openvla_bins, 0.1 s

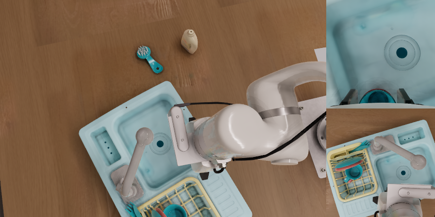R 67 103 712, -17 26 95, -19 -96 23, 41. Camera 832, 0 -23 -97

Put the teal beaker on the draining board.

128 127 125 128 128 128 0
